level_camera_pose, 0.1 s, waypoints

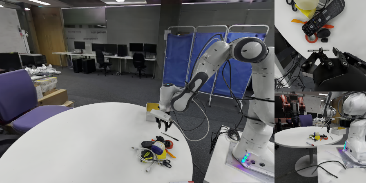R 207 601 797, 1 100 1, -77 0 63, 47. Camera 681, 1 37 93, 100 -4 0
R552650449501600501423500563047

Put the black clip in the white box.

R553650448500600500424500564048
